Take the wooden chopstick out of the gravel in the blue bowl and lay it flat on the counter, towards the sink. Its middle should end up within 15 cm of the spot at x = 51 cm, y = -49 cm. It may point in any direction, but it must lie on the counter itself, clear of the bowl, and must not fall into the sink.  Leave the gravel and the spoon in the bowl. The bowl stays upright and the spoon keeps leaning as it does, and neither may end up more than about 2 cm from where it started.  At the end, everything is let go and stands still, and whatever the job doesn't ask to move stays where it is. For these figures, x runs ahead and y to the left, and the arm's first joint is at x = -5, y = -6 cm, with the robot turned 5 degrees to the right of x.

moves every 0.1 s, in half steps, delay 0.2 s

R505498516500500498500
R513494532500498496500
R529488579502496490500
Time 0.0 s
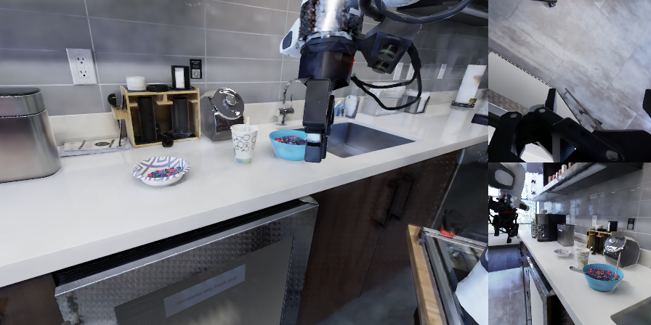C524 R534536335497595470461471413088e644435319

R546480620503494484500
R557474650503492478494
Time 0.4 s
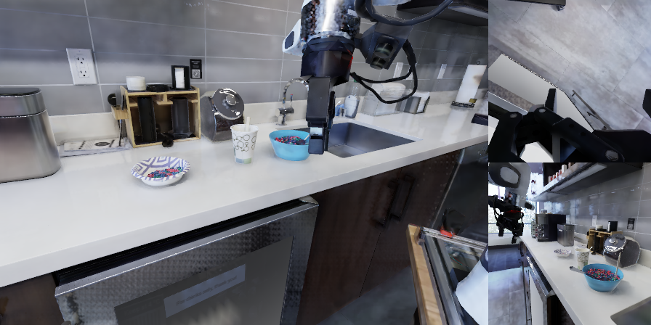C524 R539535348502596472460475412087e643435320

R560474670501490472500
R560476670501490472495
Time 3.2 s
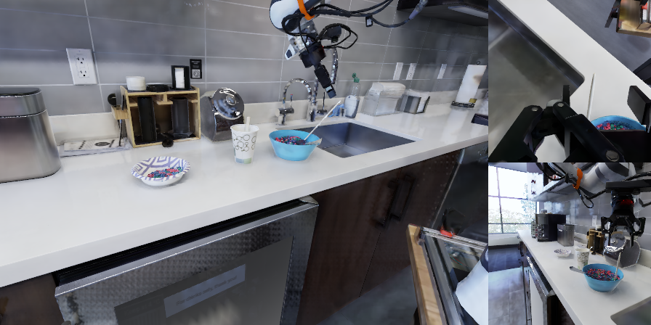C524 R581528459555582483470501405062e592452364

hold
hold
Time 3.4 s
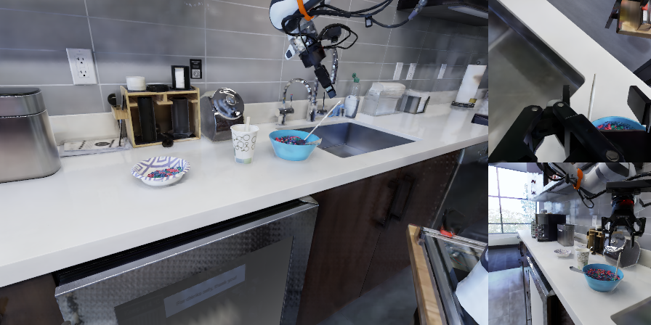C524 R581528460556581483470501404062e592452364

hold
R498518498500500502495
R496534498500498502495
R494564498500498502490
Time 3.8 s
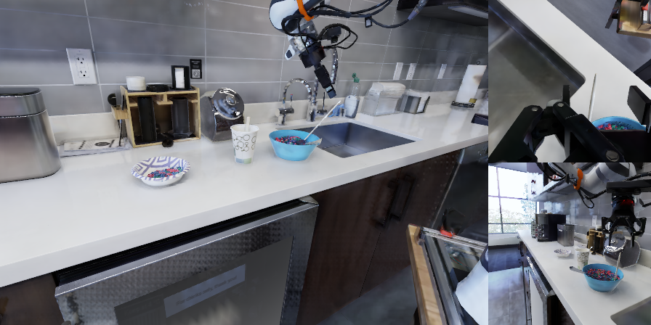C524 R582528460556581483470501404062e592452364

R490590498500496502494
R490586498500496504495
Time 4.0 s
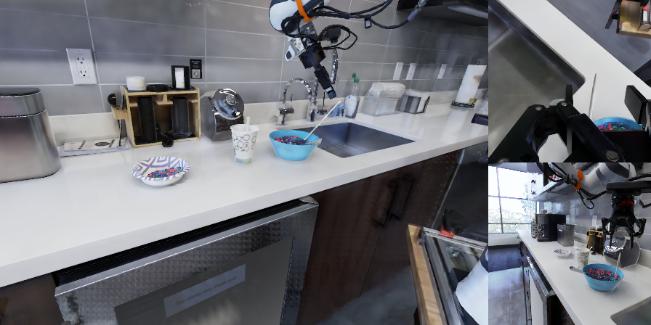C524 R582531460556581483471500404054e591453365

R488584496
R484578495504498506500
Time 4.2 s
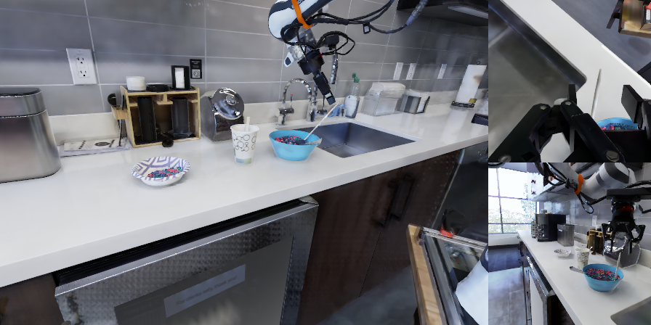C524 R582536460557580483472500404051e590454366

R484564495504500506495
R484552493504502508495
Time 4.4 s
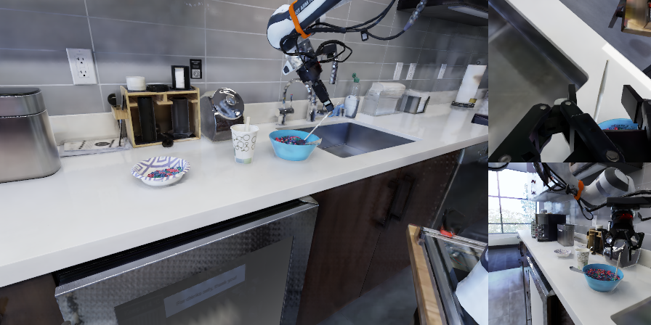C524 R582541461558580483473499404051e589455367

R486536492504504508460
R486526492506504508460
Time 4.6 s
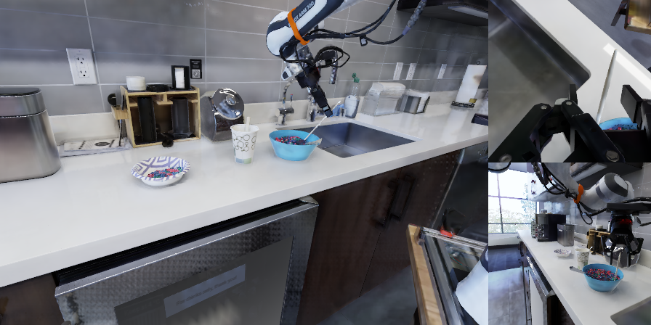C524 R582545461559579484474499403045e588456367

R486520492506504508460
R486516490506506508467
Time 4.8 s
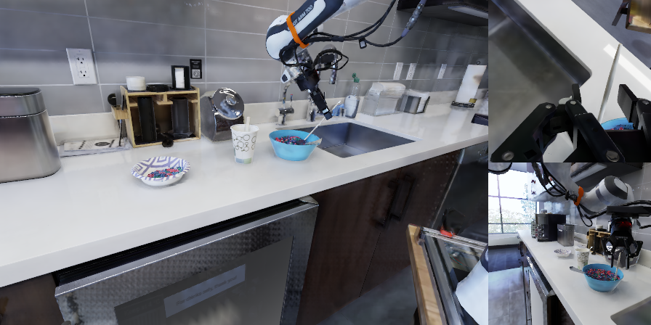C524 R582546461559579484475499403028e588456367

R486516490504506508478
R486516490504506508488
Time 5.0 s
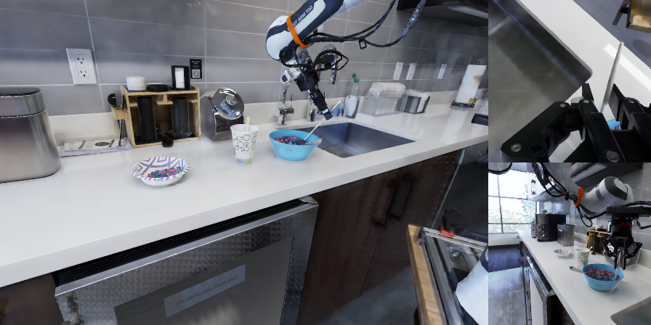C524 R581546461559580484475499403009e588456367

R488514490504504508500
R488514490504504506500
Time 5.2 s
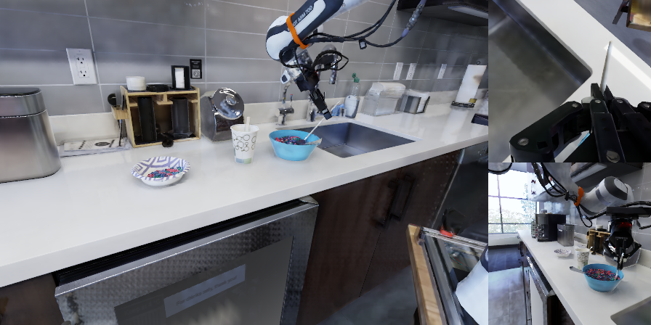C524 R581546461558580484474500403005e588456367

R490512492502502506500
R490512494
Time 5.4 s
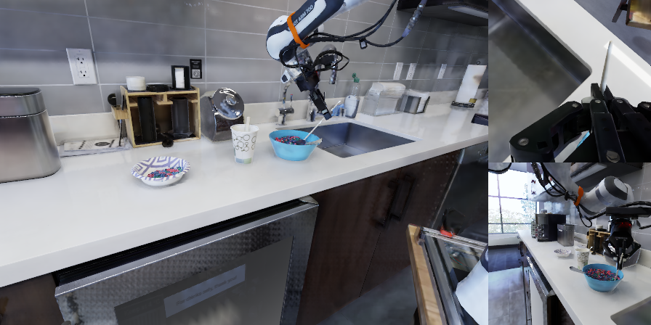C524 R581546460557580484473500404005e589456367

R490510494
R490510494
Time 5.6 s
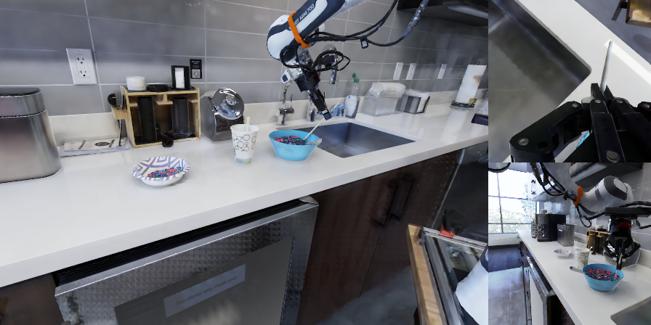C524 R581546460557581484473501404005e589455367

R490510496
R496500494
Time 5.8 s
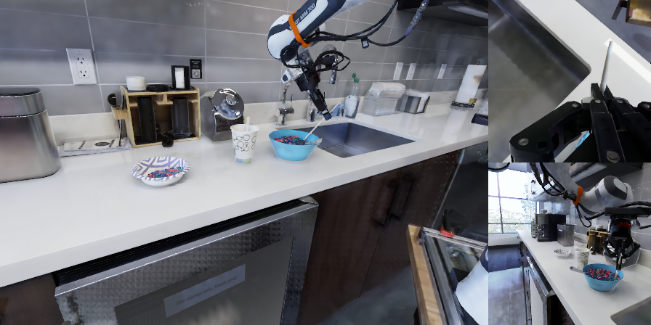C524 R581547460557581484472501404004e589455367

R504490492
R518464489
R535438483
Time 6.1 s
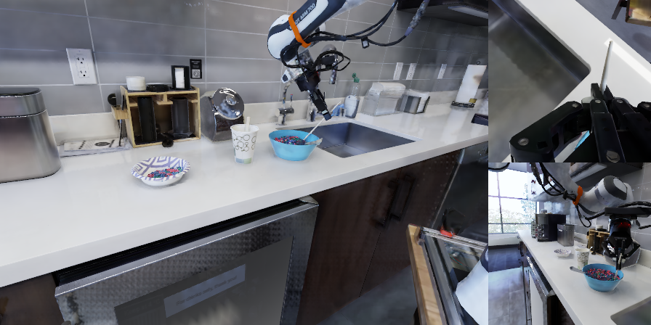C524 R581547460556581484472501404004e589455367

R549416482
R561400478
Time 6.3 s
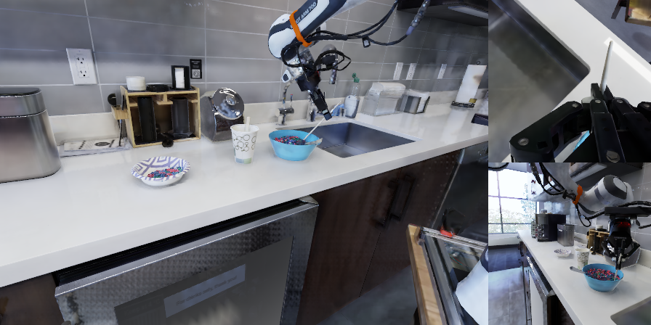C524 R581545460555582484472501404004e591454366

R563408476
R557422478496496496496
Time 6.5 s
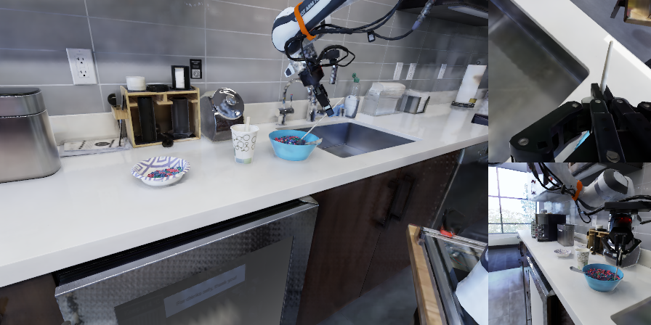C524 R584540459553583485471501404004e593451364

R545448482494494494496
R534466487494494492496
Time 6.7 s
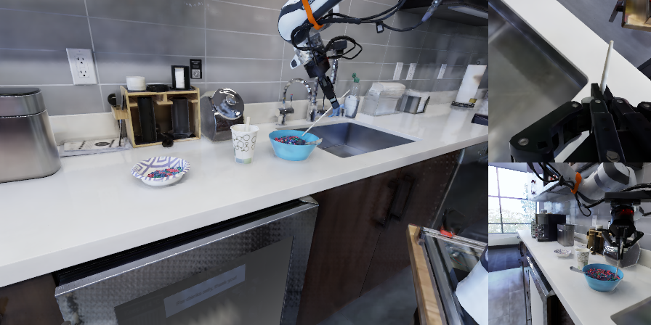C524 R587533458552584485470502405004e597448361

R528478491494494492496
R524482493494494492496
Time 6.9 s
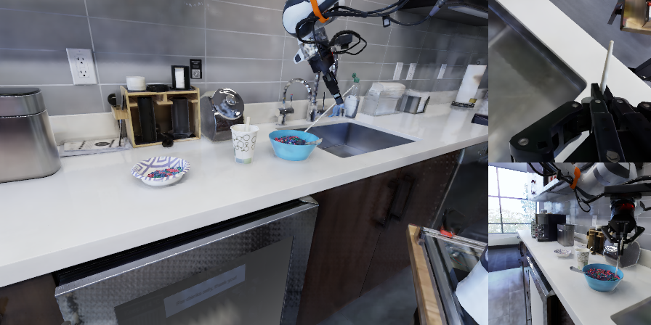C524 R588532457552584485470502405004e597447361

R524480495494494492496
R522478495494494492496
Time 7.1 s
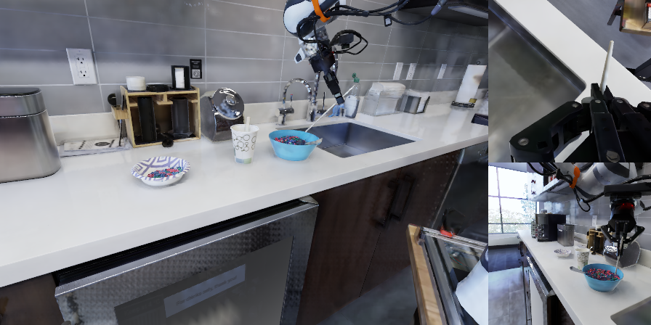C524 R588532457552584485470501405004e598447360

R518480497496496494496
R510484496
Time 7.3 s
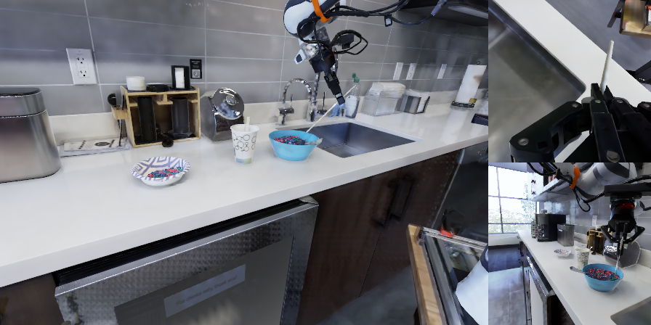C524 R589532457554583485472501404004e598447360

R504490498
R500494500
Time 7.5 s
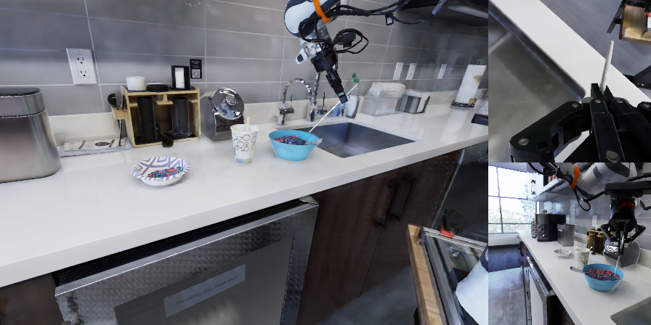C524 R591530456555582484472500404004e598447360

hold
hold
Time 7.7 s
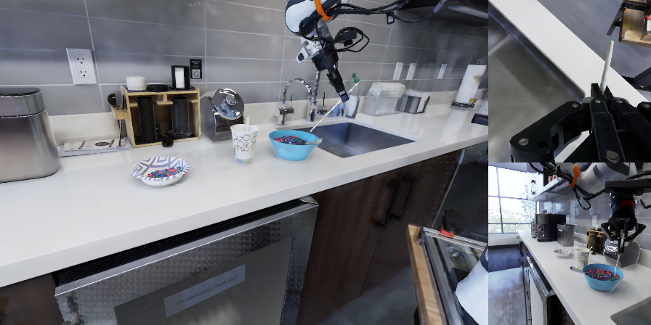C524 R591530456555582484473500404004e598446360

hold
hold
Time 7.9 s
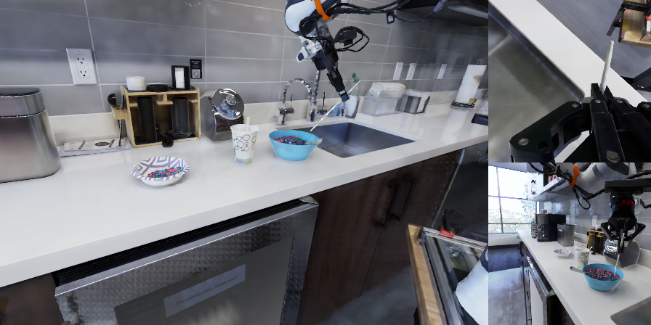C524 R591529456555582485473500404004e598446360

R486498514502500506496
R473494523504500512496
R438488550509508526496
R405488573513518542496
R380498600518526553496
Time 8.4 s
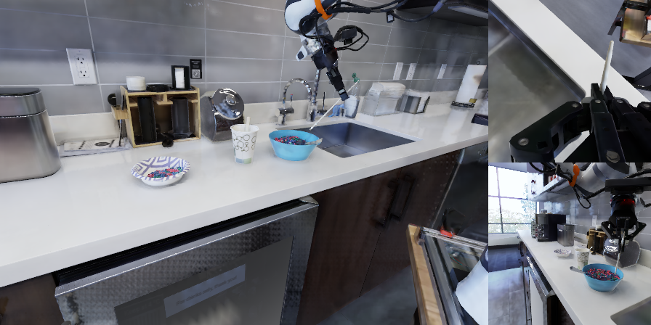C524 R589528457553584485472501404004e598447360

R368508620522530557496
R363530629526534557496
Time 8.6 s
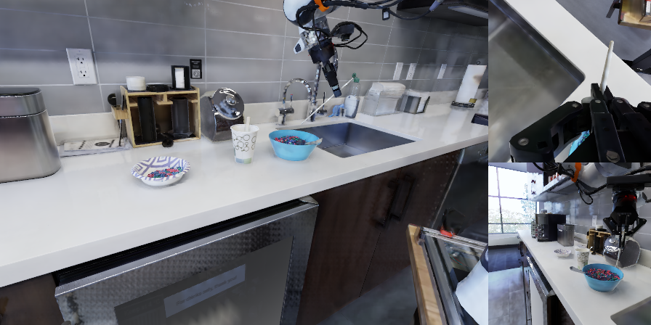C524 R579525463537592487466500406004e597448362

R357548631528536557496
R362572625530538555496
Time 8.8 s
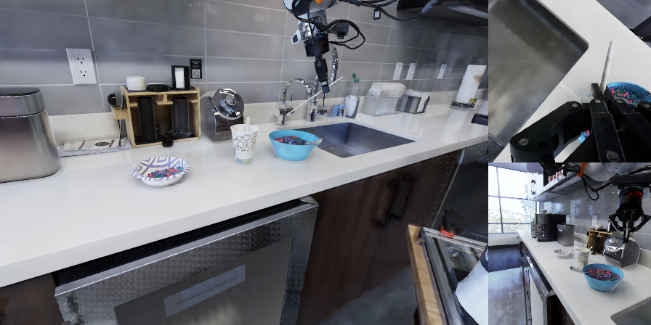C524 R569526471522597491460500408004e596451366

R368586618530538555496
R382610604532534555496
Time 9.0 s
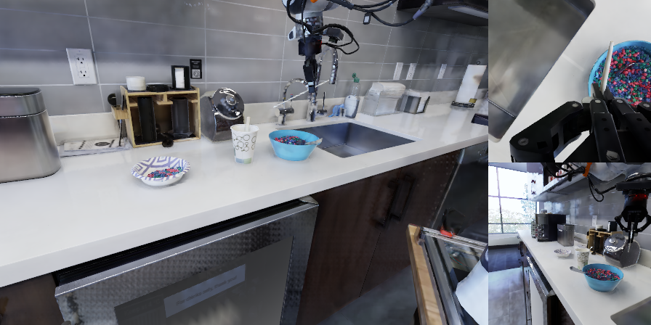C524 R562529478511599495455501411004e595453369

R397628591532528557496
R424652567525522543496
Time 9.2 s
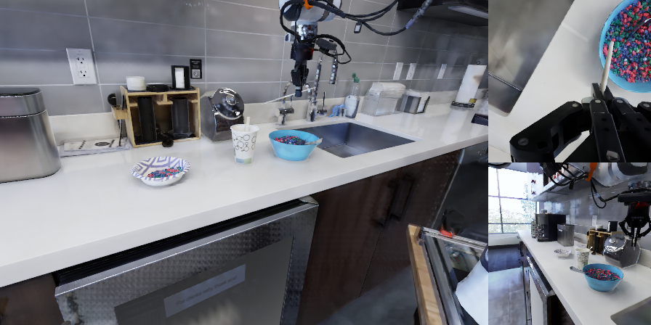C524 R550538488494600506447502415004e594456372

R446666548515516529496
R465656533507510516496
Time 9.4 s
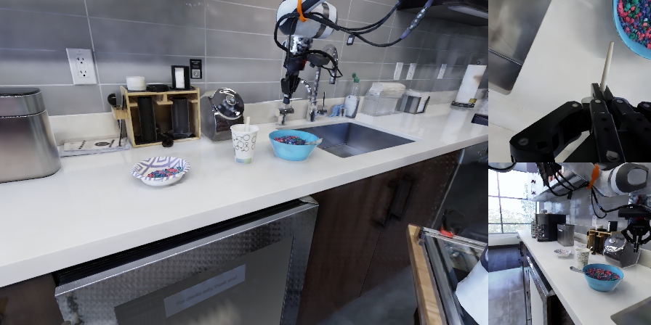C524 R545546492486598512444502417004e593458373

R475642525504506512496
R485610522502504510496
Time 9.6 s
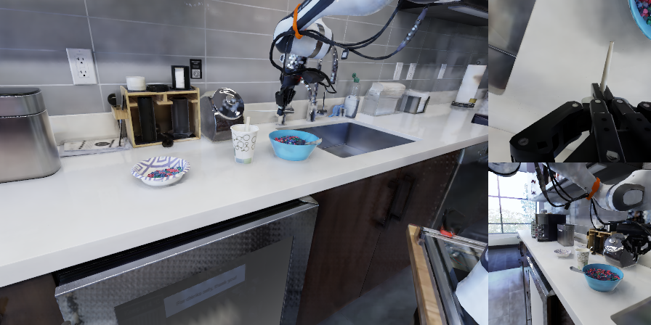C524 R542561494483598514442502419004e590463377

R493586518502504508496
R497560518502504508496
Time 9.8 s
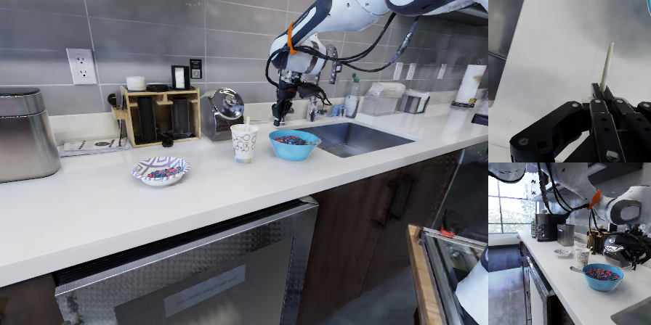C524 R541568494483597514442502419004e589466378

R495546516502504508496
R495532516502504510496
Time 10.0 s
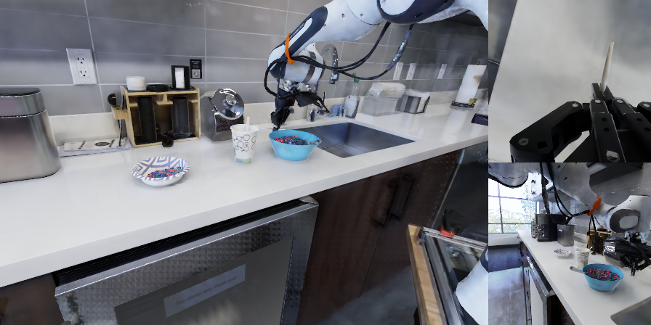C524 R541573494483598514442502419004e588468380

R495526516502504508496
R495518516502504508496
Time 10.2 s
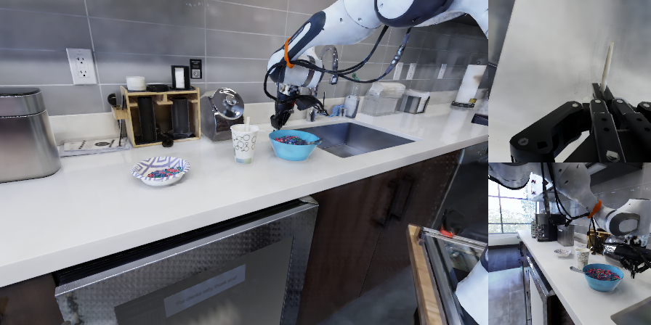C524 R541575494483597514442502419004e588469380

R496516514502504508496
R495514516502504508496
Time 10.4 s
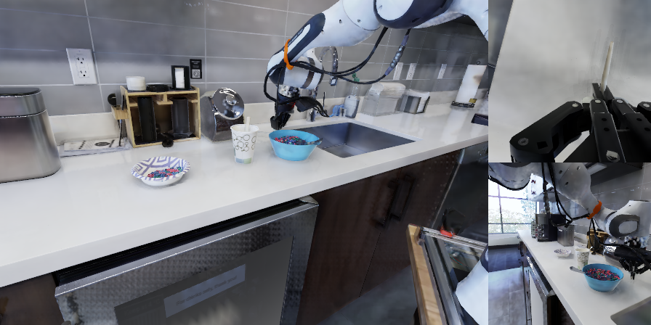C524 R541575494483597514442501419004e588469381

R495514516502504508496
R495514516502504508496
R495514516502504508496
R498512514502504506496
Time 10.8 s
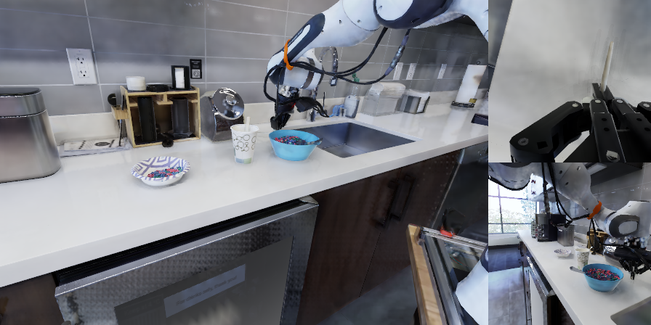C524 R541576495482597514442501419004e588469381

R500508510
R498504506
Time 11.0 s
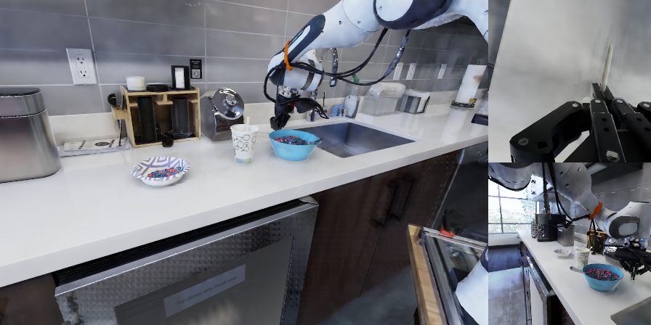C524 R541577496480597515441500419004e589470382

R496500502
R496498500
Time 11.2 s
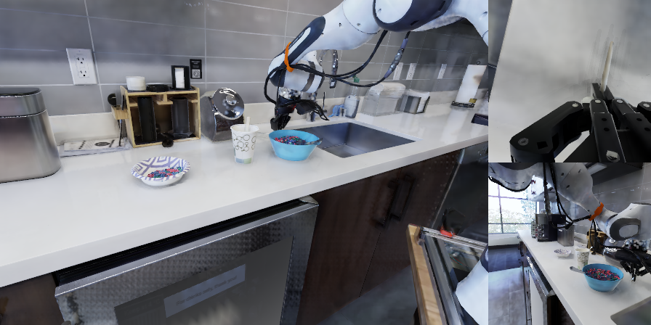C524 R541578496480597515440500420004e589470382

hold
hold
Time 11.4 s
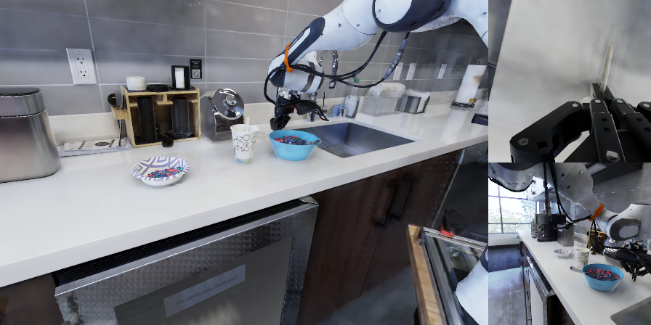C524 R540577496479597515440500420004e589471382

hold
hold
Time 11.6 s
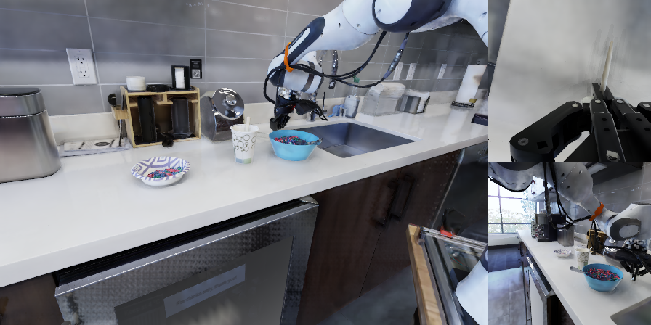C524 R540577496479597516440500420004e589471382

R502500498500500500518
R502500498500500500518
R502500498500500500517
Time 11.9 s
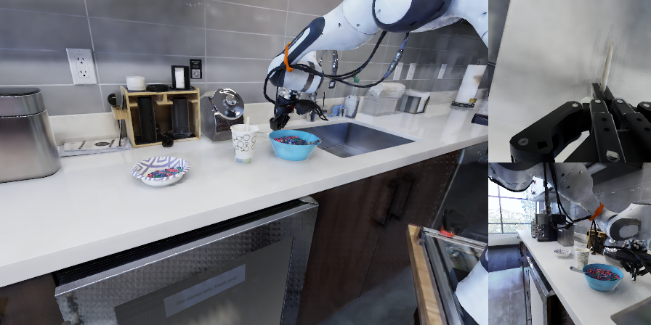C524 R540577496479597516440500420005e589471382

R502500498500500500507
hold
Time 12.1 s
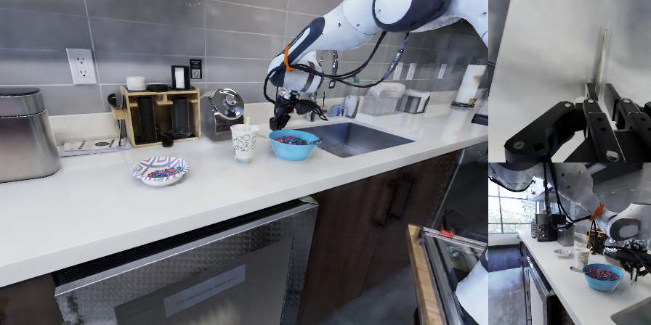C524 R540577496479597516440500420023e589471382

hold
hold
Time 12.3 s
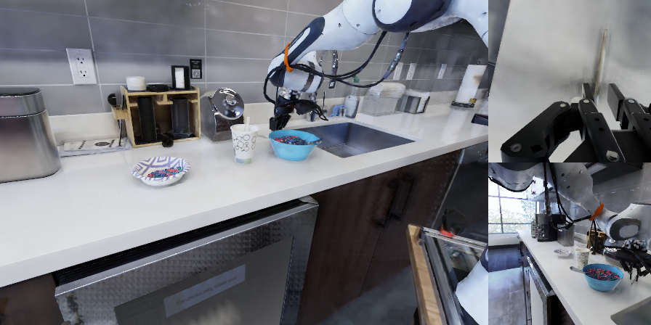C524 R540577496479597516440500420023e589471382

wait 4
R502486498500500500514
R502472498500500500514
R502440498500500500525
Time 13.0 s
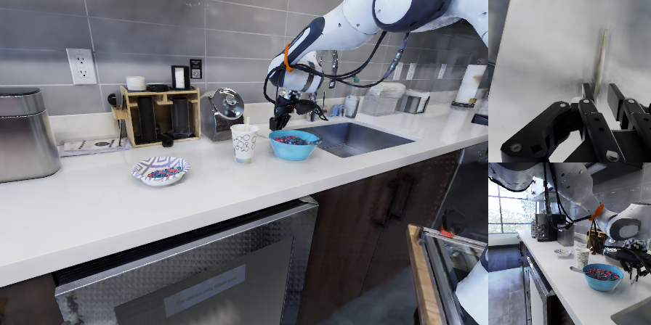C524 R540577496479597516440500420025e589471382

R502410498500500500515
R502388494498500498525
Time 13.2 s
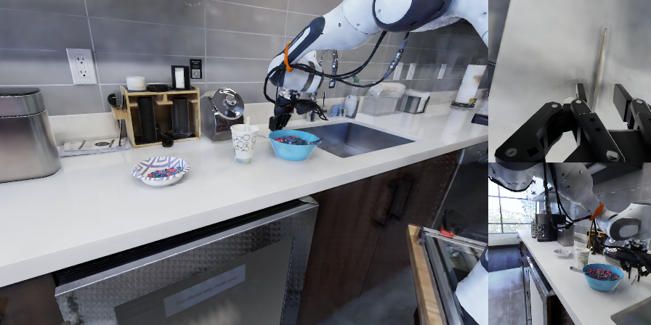C524 R540574497478596517440501420041e589469381

R504380488496500496517
R506400486494500496520
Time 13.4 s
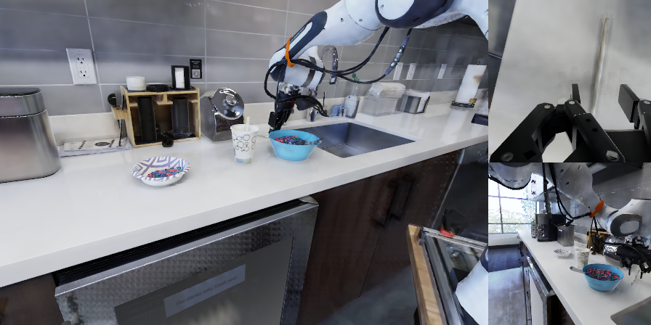C524 R539567498477596518441501419053e590467380

R508422486494502494514
R508456486494504494505
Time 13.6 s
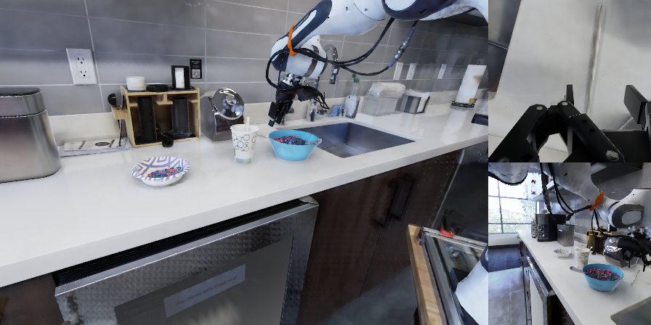C524 R539560498476596517442500419064e591464379

R508478488494504492500
R508492490494504492500
